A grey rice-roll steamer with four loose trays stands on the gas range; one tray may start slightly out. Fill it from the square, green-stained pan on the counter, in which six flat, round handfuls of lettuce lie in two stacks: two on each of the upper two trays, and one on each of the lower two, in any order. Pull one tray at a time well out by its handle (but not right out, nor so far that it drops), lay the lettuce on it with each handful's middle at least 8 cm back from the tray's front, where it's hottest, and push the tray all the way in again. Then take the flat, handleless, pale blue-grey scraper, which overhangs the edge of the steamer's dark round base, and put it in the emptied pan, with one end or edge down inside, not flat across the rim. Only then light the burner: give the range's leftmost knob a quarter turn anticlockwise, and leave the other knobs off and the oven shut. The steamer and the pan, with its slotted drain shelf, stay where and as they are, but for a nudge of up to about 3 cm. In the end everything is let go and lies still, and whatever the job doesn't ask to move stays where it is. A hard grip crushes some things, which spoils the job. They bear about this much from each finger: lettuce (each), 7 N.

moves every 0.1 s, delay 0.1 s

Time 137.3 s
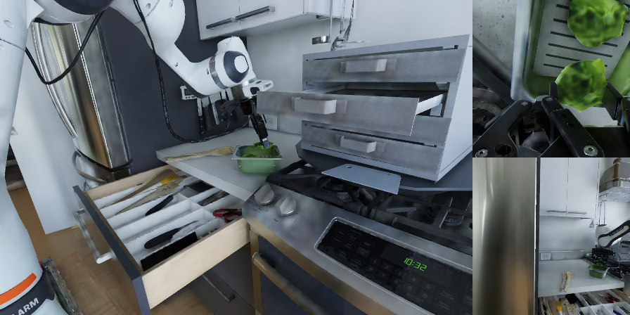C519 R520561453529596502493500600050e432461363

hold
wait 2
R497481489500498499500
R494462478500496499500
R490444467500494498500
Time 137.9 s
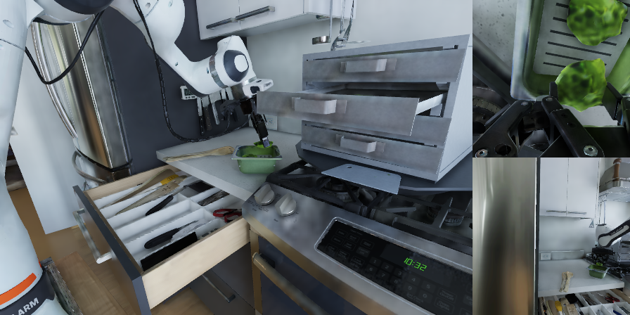C519 R521559453529596502492500600050e431459361

R485434458500493498500
R481432453500493498500
R478434452500493498500
R478438452500493498500
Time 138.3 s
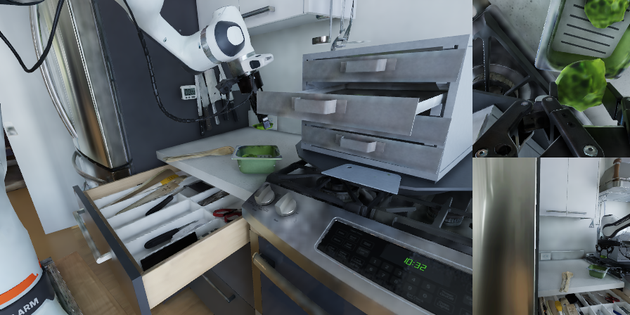C519 R519538443530595505485499599050e422452352

R480441452500493498500
R485444449500493498500
R491445447500492497500
R501451442501492497500
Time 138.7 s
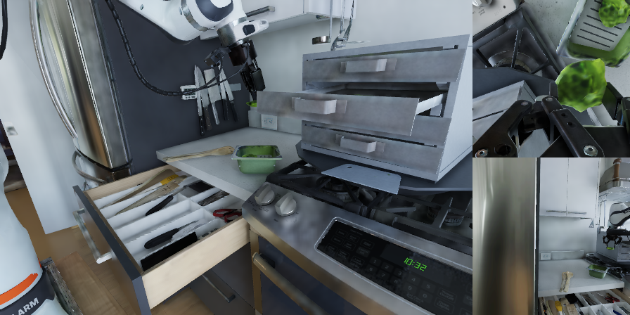C519 R515519431531595508477500597050e411447342

R509456439501492497500
R515469442501493498500
R519479447500493498500
R521487454500494498500
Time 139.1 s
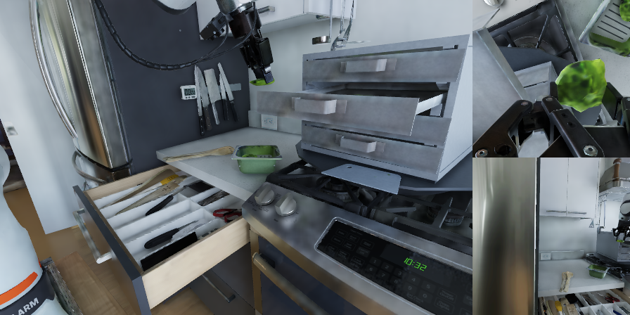C519 R519506417532594511470499595050e405445335

R525495458500494498500
R528499461501495498500
R531501461501495498500
R534505464502495498500
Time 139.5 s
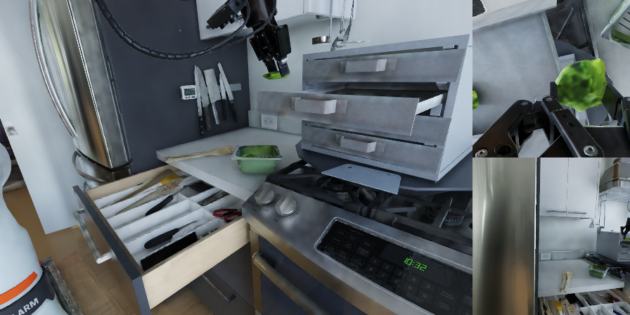C519 R527503403532594512463500593050e404445332

R537510468502495497500
R538514472502496497500
R531514481501497497500
R527518488501499497500
